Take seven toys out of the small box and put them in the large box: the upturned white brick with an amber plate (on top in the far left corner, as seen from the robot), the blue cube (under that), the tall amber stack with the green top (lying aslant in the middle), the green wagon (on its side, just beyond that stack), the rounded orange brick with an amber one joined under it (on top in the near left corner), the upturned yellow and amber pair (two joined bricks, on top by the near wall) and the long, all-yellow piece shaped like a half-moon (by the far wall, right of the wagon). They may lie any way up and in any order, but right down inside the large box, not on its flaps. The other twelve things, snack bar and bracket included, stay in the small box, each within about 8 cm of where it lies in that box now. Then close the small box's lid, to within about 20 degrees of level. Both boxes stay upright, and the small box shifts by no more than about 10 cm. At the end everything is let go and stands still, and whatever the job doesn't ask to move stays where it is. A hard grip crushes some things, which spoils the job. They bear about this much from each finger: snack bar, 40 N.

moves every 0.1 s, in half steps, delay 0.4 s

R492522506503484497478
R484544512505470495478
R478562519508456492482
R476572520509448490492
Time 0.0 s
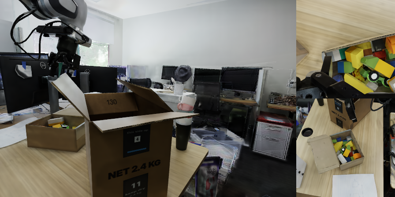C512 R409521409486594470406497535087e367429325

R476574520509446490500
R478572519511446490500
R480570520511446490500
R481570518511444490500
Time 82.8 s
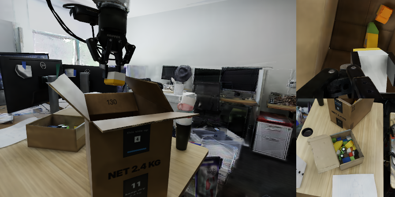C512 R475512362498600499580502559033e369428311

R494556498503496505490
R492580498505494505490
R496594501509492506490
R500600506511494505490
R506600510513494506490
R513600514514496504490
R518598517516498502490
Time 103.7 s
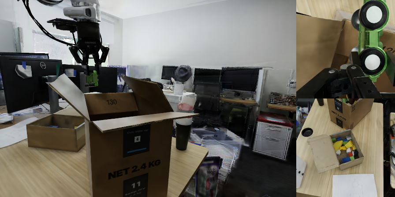C512 R450512395503599510576491565033e360427308

R553502440490500508490
R556504436490500508490
R556504438490500508490
R553506442490500508490
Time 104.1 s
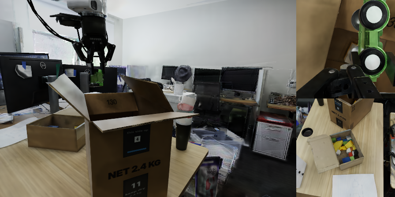C512 R458511384503600508578493562033e360427307

R540504459490498506490
R534504468492496506490
R530504473492496506490
R528504474492496506490
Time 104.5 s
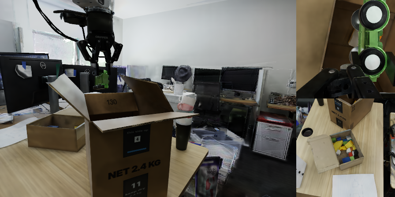C512 R465511374502600505580495560033e362427308

R526504474492496506490
R523504477494496507490
R521502483494496507490
R519502484494496507490
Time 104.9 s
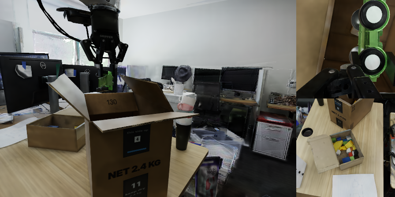C512 R470511368502600503580497559033e364427309

R518502486494496507490
R518504486494496507490
R516504488494496507490
R512502493494496507490
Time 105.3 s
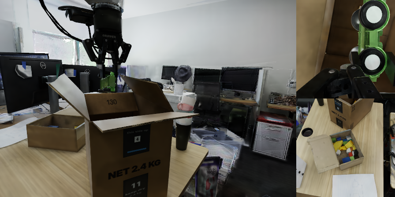C512 R472511364501600502581498559033e365428309

R509502496497496505490
R508502500497494505490
R506502500497494505490
R506502500497494505490
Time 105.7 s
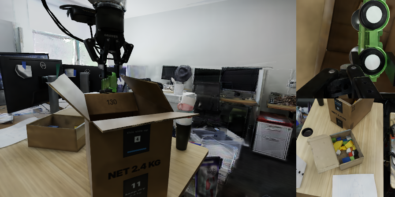C512 R474511362501600501581499558033e366428310

R506502502497496505490
R506502502
R504502501
R501500502
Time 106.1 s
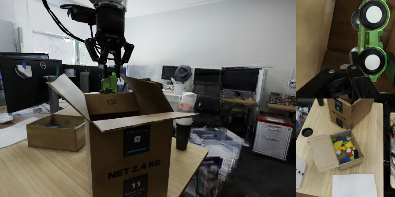C512 R474511362500600500581500559033e367428310

hold
hold
R496498501
R496498501
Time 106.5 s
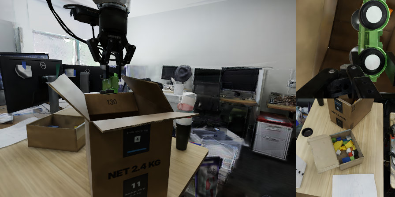C512 R475512362498600499580503560033e369428311

R496498501
R496498501
R496498501
R496498501
R497526489498496499490
R496554478494494498490
R499580467490490499490
R505598460488488497490
R515604460487488494490
R521606462488488493490
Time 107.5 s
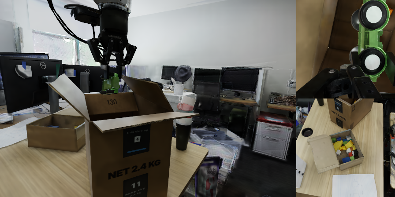C512 R475513362497600498579503561033e369428312

R528606464488490491490
R534604468489492489490
R541604472489498487490
R546602475490504485490
